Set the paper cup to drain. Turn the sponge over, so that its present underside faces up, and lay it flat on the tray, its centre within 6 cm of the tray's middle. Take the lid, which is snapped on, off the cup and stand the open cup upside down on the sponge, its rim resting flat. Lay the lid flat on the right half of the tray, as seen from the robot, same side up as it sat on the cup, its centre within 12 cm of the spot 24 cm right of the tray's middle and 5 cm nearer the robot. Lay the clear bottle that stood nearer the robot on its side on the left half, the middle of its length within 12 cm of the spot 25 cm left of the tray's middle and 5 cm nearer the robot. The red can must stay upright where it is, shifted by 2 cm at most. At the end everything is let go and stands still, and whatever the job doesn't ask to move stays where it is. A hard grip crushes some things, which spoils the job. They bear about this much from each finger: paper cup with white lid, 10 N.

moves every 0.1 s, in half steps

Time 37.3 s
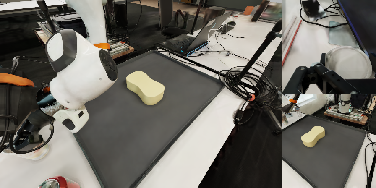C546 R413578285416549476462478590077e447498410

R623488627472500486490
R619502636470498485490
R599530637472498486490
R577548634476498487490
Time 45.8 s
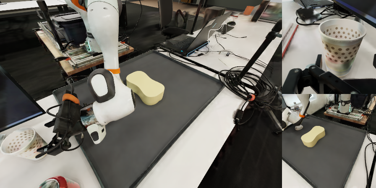C546 R413600289408528473471499596089e453519409

R462526462500494498500
R469522464498494499500
R480518468498492499500
R485516473498492499500
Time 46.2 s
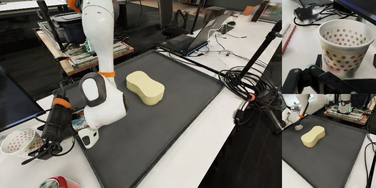C546 R407602287408529473472499596089e450521407

R488514476498492499500
R488512476498492500500
R487512479498492500500
R485514479498492500500
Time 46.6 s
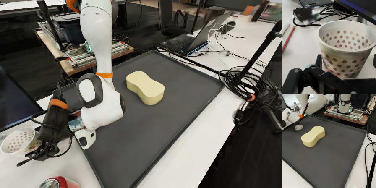C546 R405602286408529473472499596089e449521407

R489514480498492500500
R491512481498492500500
R494510483498492500500
R498510482498492499500
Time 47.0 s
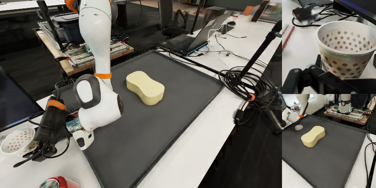C546 R403603286408529473472499596089e449522406

R498510484498492499500
R500510484498492500500
R501508485498492500500
R501508485498492500500
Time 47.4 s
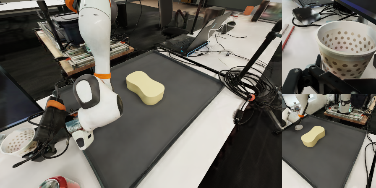C546 R403603286408529473471499596089e449522406

R501508485498492500500
R499506488498494500500
R498504492
R499502496
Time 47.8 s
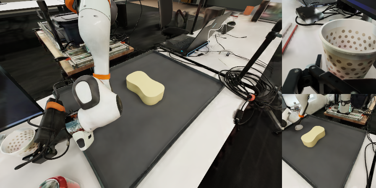C546 R403604284409529470469499595089e448522406

hold
hold
hold
hold
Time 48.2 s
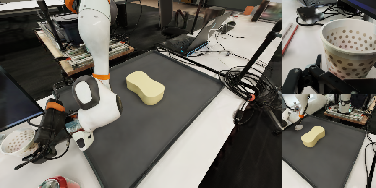C546 R403604284409529470468499595089e448522406

R502500500500500500486
R502500501500500500486
R502500501500500500488
hold
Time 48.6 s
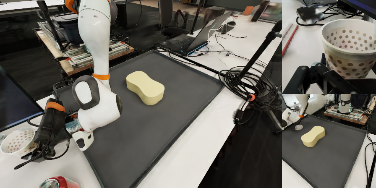C546 R403604284409529470468500595075e448522406

hold
R504500501
R505492503
R507486502
R516464506
R525442510
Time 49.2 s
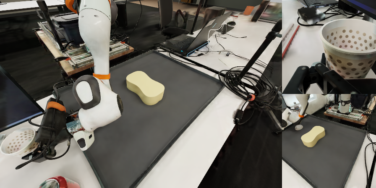C546 R405603283409529469468500595075e449521406

R542416519
R552398529
R548406536
R539420542507506502500
